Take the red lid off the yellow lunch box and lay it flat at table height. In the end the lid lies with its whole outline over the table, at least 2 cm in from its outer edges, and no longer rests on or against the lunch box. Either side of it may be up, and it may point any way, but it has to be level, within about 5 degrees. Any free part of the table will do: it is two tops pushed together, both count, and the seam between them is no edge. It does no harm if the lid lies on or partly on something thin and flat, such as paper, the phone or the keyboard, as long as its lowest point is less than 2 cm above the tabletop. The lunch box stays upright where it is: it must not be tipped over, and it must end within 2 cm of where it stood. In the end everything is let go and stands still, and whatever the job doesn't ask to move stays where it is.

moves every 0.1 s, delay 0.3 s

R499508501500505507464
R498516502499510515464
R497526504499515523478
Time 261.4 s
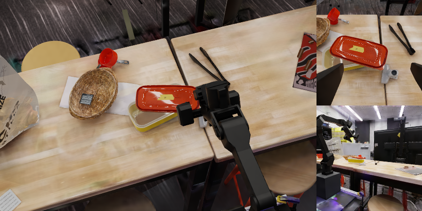C560 R529754404477564574596501528086

R496529505499518528500
R496533505499519530506
R497531505499520531500
R497532505499520531500
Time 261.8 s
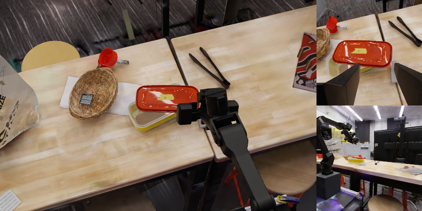C560 R528762405476560577597523512048

R497532506499520530500
R498532506499520530500
R498532506499520530500
R498532506499520530500
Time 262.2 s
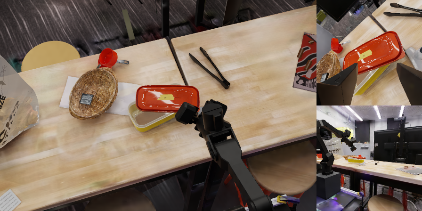C560 R526775407476550583578560486049

R498533506499520530500
R499530507499519529500
R500528506499518527500
R500521505499513520500
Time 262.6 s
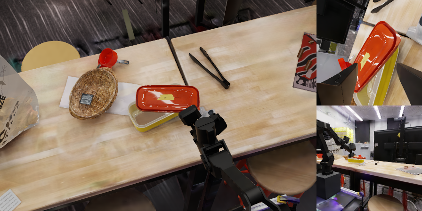C560 R526788410482543588541585467049

R500515504500510514500
R500506503500505507500
R500502501
hold
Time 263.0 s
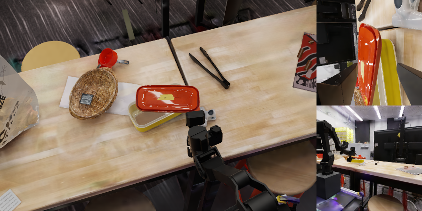C560 R525798412489539591504592461049

hold
hold
hold
R499502508
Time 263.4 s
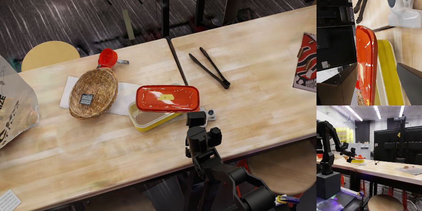C560 R526800412490539592499592461049

R498504515
R497507523
R497510528
R497509526
R498507521
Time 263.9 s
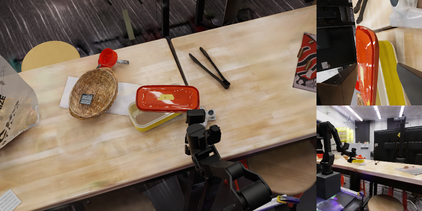C560 R525801416491539592499592461049

R498505515
R499504511
R500502507
R500502505
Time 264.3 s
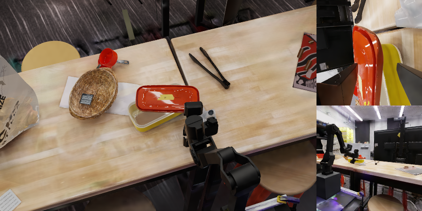C560 R524805425490539591499592461049

R500501503
hold
hold
hold
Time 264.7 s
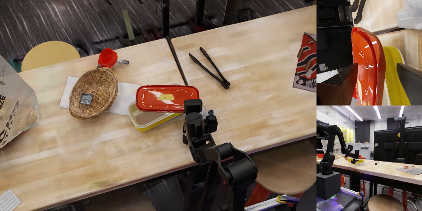C560 R524806428490539592499592461049

R500500500500501500460
R500500500500501500460
R500499500500500500474
R501501500500500500492
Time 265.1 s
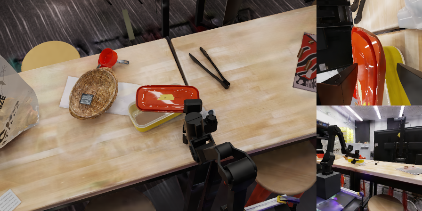C560 R524806428490539592499592461042

R501502499500500500494
R500502499499500500494
R500502499499500499493
R500494500500500500484
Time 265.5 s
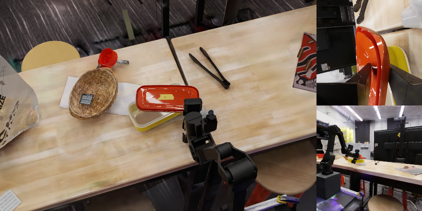C560 R524805429491538592498593462016

R501487501
R500473503
R500462504
R502458504500500500488
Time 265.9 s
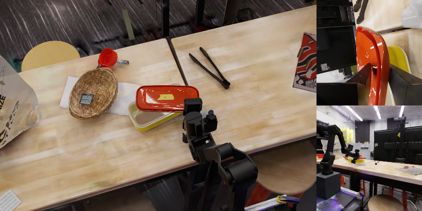C560 R524804428491538592499592461016

R504459504500500500490
R509469505501500500491
R514479506502500500491
R510490504
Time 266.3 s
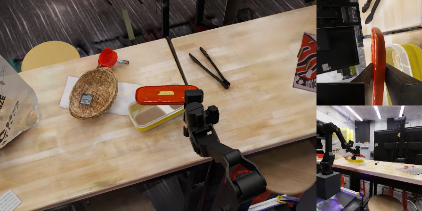C560 R524792430491540591499591459010

R503494502
R499496501
R499496501
R500495501
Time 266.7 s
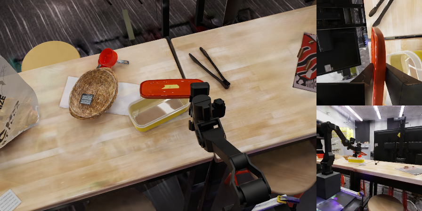C560 R528786431491540591499591459010

R500495501
R500497501
hold
hold
hold
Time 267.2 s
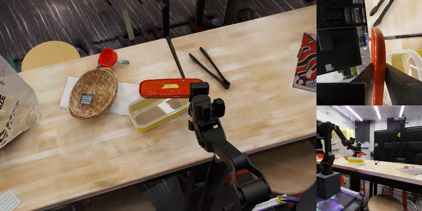C560 R528785431491540591499592460010

hold
R509499500499501501491
R518498500499502501491
R535497500498505501491
R544498500497506501491
R557499500495507501491
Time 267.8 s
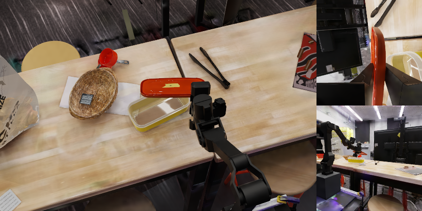C560 R530784432492540591498592460010

R565498500495508501491
R570497500495509501491
R569499500495509501491
R569499500495509501491
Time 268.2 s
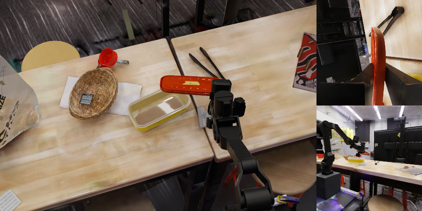C560 R550783432499544590493590456010

R568501500495509502491
R569503500495509502491
R569504500494509501491
R568509501494509501491
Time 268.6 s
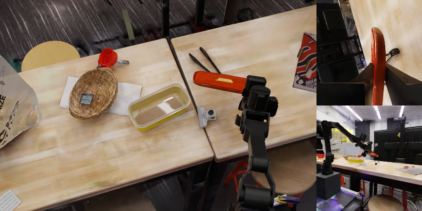C560 R579782432510550586485586452010

R568514500495509502491
R554529500496508502491
R541541499496508501491
R521545501497504501491
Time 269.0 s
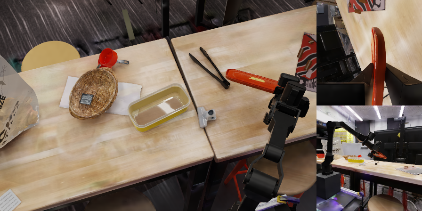C560 R606785432520556580476582448010

R509542500
R502531499
R499522499
R499514500
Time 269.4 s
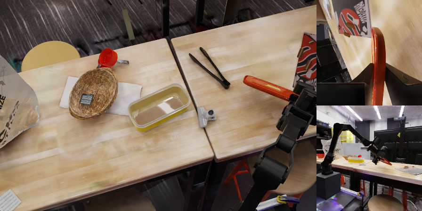C560 R621800432526560576470579447010

R499510500
R500506499
R500503499
hold
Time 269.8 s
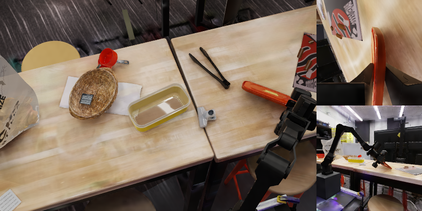C560 R621808432525560576470579447010

hold
hold
R499503500500500500540
R500505500500500500540
R499507500500500500540
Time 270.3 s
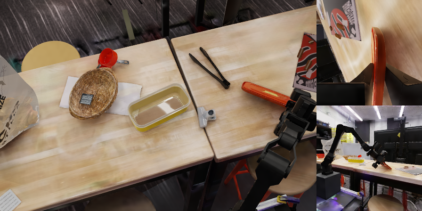C560 R621809432525560576471579447010

R499507500500500500540
R499507500499500500530
R500506500499500500519
R499506500
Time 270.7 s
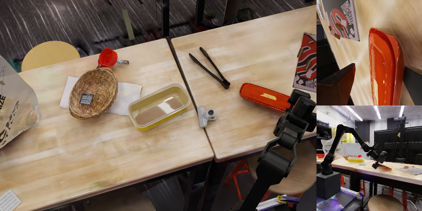C560 R621810432525560576471580447061

R500507499
R498504495
R495502490
R491498482
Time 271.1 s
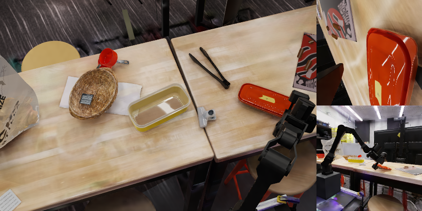C560 R620812432525560576471579447086

R487495476
R488481477
R490468482
R494464489
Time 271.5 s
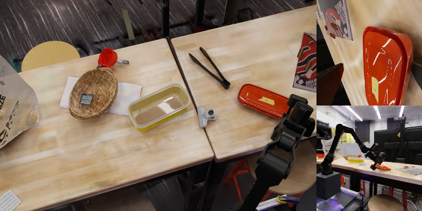C560 R618812427525560576471579446086

R496468493
R498475496
R498480498
R500489499
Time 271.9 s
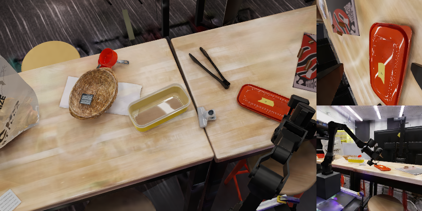C560 R615801421525560576471579447086

R500496500
hold
hold
hold
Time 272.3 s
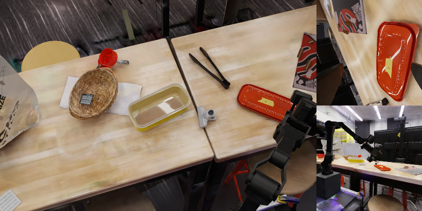C560 R614794420525560576471579447086

hold
hold
hold
hold
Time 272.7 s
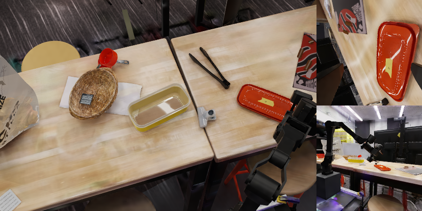C560 R615794420525560576471579447086

hold
hold
hold
hold
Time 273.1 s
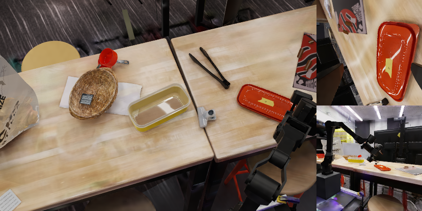C560 R615794420525560576471579447086

hold
hold
hold
hold
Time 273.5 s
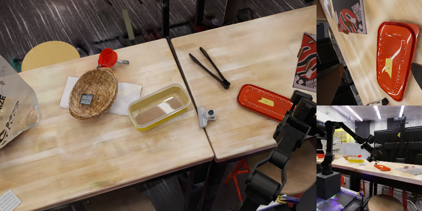C560 R615794420525560576471579447086

done
